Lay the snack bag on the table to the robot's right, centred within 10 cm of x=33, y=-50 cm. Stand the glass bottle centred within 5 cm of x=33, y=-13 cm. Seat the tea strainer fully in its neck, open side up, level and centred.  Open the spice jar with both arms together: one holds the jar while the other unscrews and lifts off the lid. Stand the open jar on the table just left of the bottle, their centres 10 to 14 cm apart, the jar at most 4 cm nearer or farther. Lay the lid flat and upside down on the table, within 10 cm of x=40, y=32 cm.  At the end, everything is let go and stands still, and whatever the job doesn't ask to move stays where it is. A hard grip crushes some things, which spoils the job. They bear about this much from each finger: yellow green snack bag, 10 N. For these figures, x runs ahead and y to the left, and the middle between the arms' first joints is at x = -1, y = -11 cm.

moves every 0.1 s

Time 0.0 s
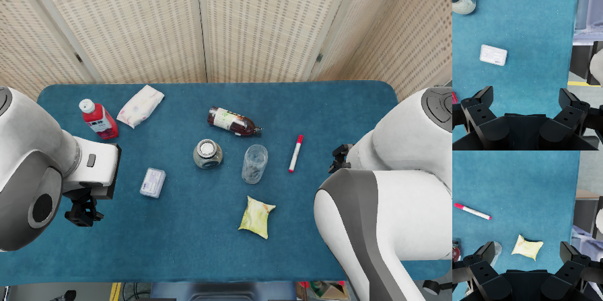C567 R558641284502600501503501400085e556557165 L434644283499600497498497400085e431557168

R491510501500502500485 L504502503
R482521502500503500485 L508504507
R473531504500504500489 L513506510
R467539504500505501500 L516508512
R465542504500506501500 L519509514500498499500
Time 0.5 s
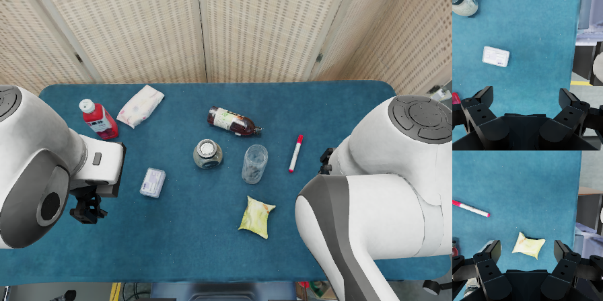C567 R551648285503600500500500400070e556556168 L436645285498600498497498400085e432557170

R466542504500507501500 L519509514
R467542504500507501500 L519509514
R467541504500507502500 L519509514
R467541504500506502500 L519509514
R467541503500506502500 L519509515
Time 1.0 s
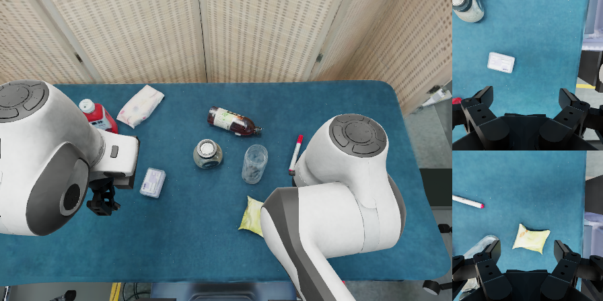C567 R540661286502600500494500400070e555553176 L441647290498600499498499400085e432554175

R467541503500507501500 L519509515
R466541503500507501500 L519509515500498499500
R466541503500507501500 L520509514
R466541503500507502500 L520509514
R466541503500507502500 L520509513
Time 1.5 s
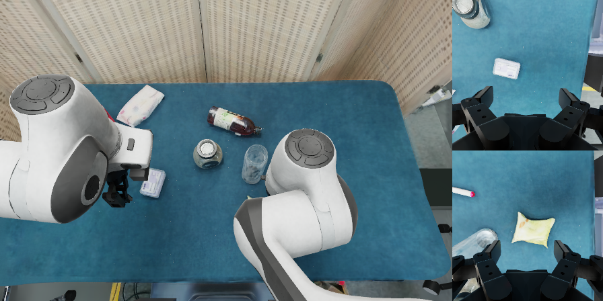C567 R529674287502600500487500401070e552551188 L446650294498600500498500400085e433553181

R467541503500507502500 L519509514499498499500
R467541503500507502500 L519509514499497498500
R466541503500507502500 L519509514500497498500
R465541504500507502500 L519509514
R465540505499506501500 L520510514
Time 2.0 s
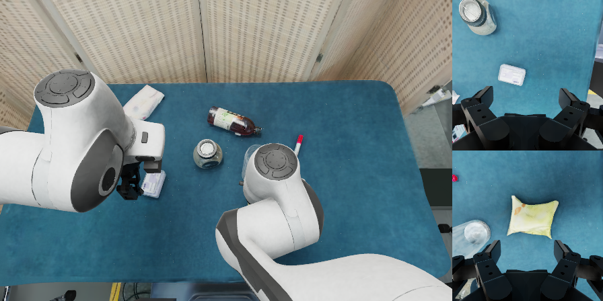C567 R518687287501600500480501402070e549550202 L451652299499600501499501400085e433551186

R465540506499506501500 L520510514
R468539507500505501500 L519509513
R475531507500504501500 L516508511
R480529506500504501500 L515507510
R484526505500503501500 L514507509
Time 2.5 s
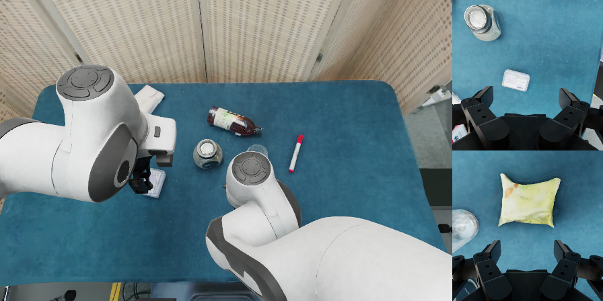C567 R510698288500600500475500403070e547552217 L455654302499600501499501400085e434550192

R486524505500503500500 L513507509
R489520503 L512506507
R491518503 L510505505
R493516503 L508504504
R495515503 L506503503
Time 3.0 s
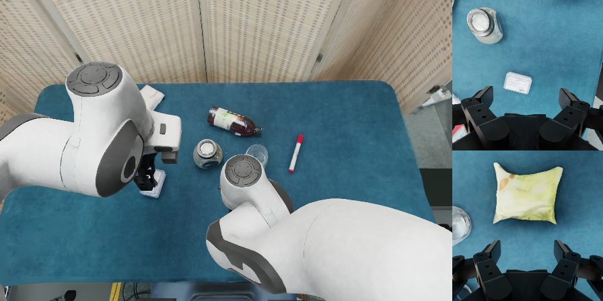C567 R507704288501600499473499404070e546554225 L457655304499600500500500400085e434550194

R496515503 L506503502
R497515503 L505503501
R497515503 L504502501
R497512502 L502501501
R497509502
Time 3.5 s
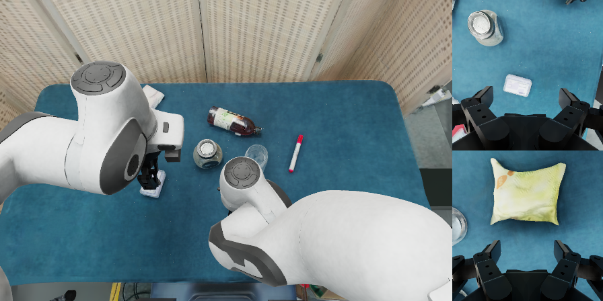C567 R507707288501600499473499404070e546556229 L458656304500600500501500400085e434550196

R497507502
R497505503
R497504503
R498504502
R499503501
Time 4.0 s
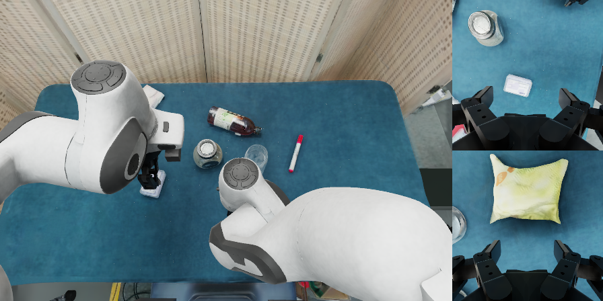C567 R506708289501600500473500404070e546556231 L459656305500600500501500400085e435550196

R500502500
hold
hold
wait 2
R498514501
R496529501
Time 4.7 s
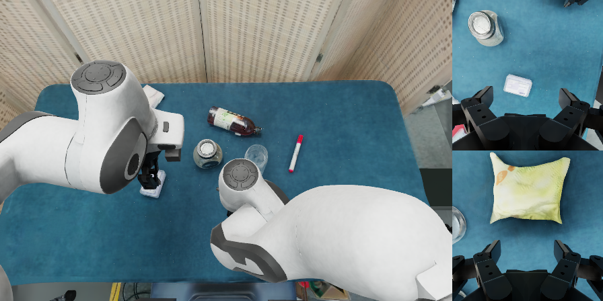C567 R506710289501600501473501404070e545557232 L459656305500600500501500400085e435550196

R496532500
R496531499
R497520501
R498510503
R499503503
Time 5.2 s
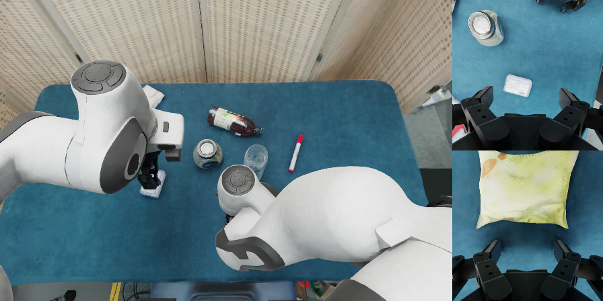C567 R505718289500600499473499404070e543562241 L459656305500600500501500400085e435550196

R499499503
R500499502
R500499501
R502498499
R504496498
R509495497
R513493495
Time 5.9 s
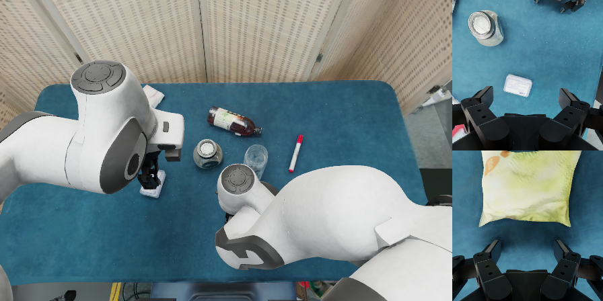C567 R505718290500600500472500404070e543562241 L458656305500600500501500400085e435550196

R519493491500497500500
R525493487500494500500
R532493482500488501500
R537493479501483501500
R541492478501479500500
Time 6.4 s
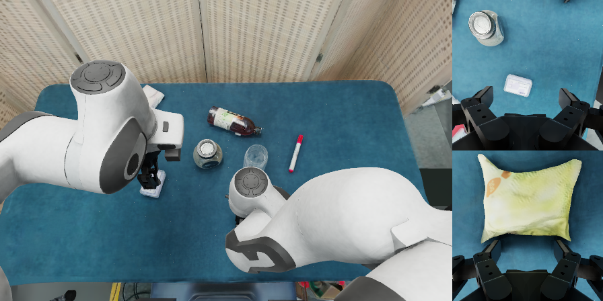C567 R513718287500600499482499402070e546561240 L458655305500600500501500400085e435550196

R542492477501478500500
R543491481501482500500 L513503502
R544491485501486500500 L527505505
R544491489501491500500 L540507508
R544492491501494500500 L550509511
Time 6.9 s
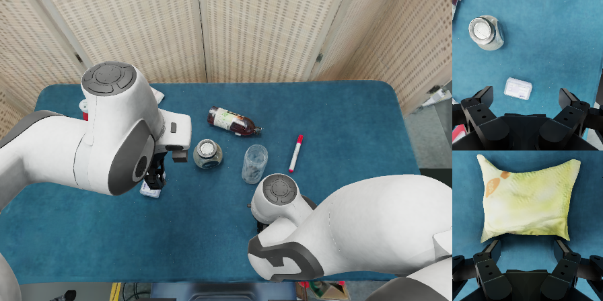C567 R527718283500600499498499400070e552559237 L463656305500600500500500400085e435550197

R544492492501495500500 L554511515
R544493492501496500500 L555512517
R545493493501497500500 L554513518
R545494493 L554513519
R545494493 L553513519
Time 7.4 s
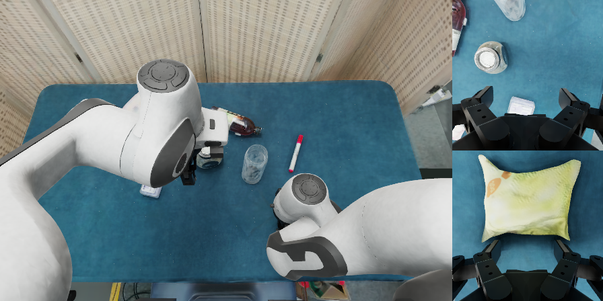C567 R542718284500600499500499400070e558558235 L481658308500600500500500400085e438550206

R544494492 L553513519
R544494492 L553513519
R544494492 L552513519
R544495492 L552513520
R543496492 L552513520
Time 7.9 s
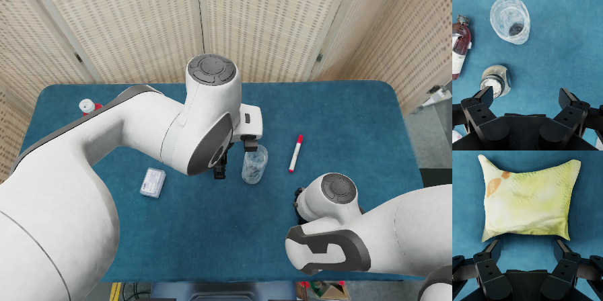C567 R557718284500600500500500400070e564557234 L498661312501600500501500400085e442551217

R538496492 L553513520
R532497492 L553514520
R519495493 L552515519
R507493494 L551517518
R501478494 L540519515
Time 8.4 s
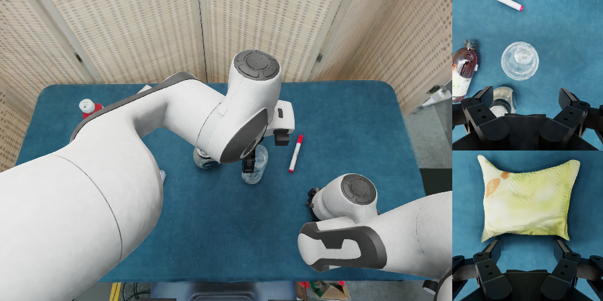C567 R565717284499600500500500400070e566557232 L514664316501600500501500400085e446555228

R498463494 L529521513
R500454492 L519520511
R505454488499498497500 L514518510
R513461485499497497500 L511516508
R517469483499498497500 L510516507
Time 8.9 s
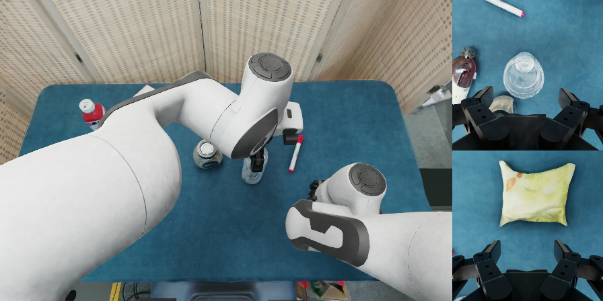C567 R564705286499600501500501400070e558552219 L518669318501600498501498400085e448558235

R518477483498498498500 L509515506
R516483484 L509514506
R515487485 L508513506
R513489486 L508513505
R512490486 L508512505
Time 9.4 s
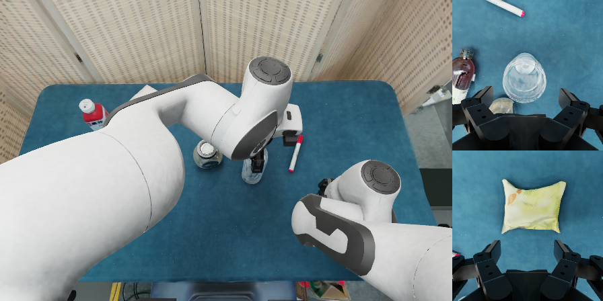C567 R569700285501600501501501400070e554550212 L519671318501600498501498400085e449558236

R511490487 L507512505
R511490487 L507512505
R509491488 L507511505
R506493488 L507510504
R504495489 L507509504
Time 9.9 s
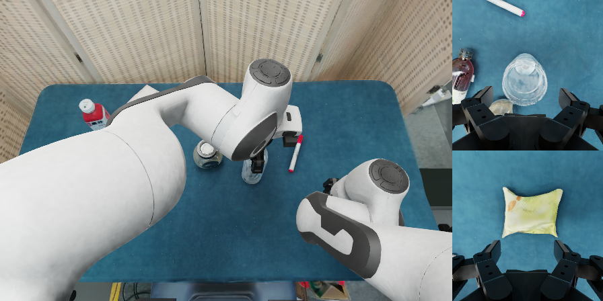C567 R571698285501600501501501400070e553550210 L519673318501600498501498400085e449559237

R503496489 L506508504
R502497489 L506508504
R502497489 L506508504
R502497490 L506507504
R502497492 L505505503
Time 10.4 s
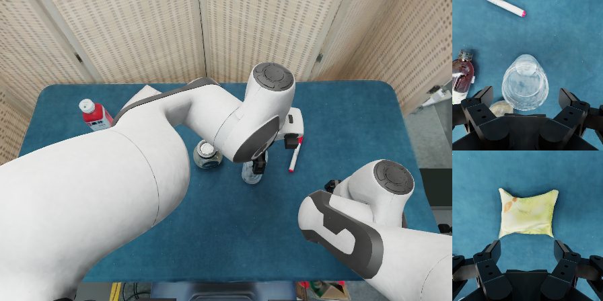C567 R572697283500600500501500400070e552550208 L520675319500600499501499400085e450560238

R500498495 L503502504
R499499498 L501499503
L499498502
R498501501 L499498500
R499501501
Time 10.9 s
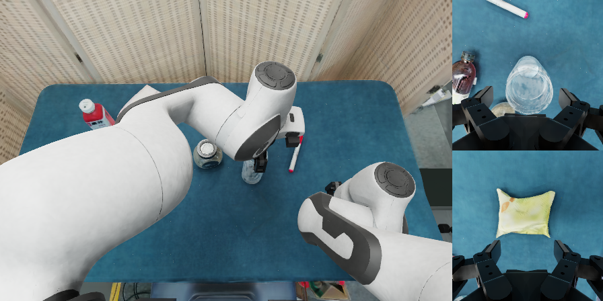C567 R572697282500600500502500400070e551550206 L521675320500600500501500400085e450560239

L499499498
L499499498
L499499498
L499499498
R500501501 L499499498
R500501501 L499499498
R500501501 L499499498
R500501501 L499499498
R500501501 L498499499
R500501501 L498499499
R500501501 L498499499
R499501501 L498499499
R499501501
R506488501 L499499499500500500460
R513474502 L499499500500500500460
R515470502 L499500500500500500460
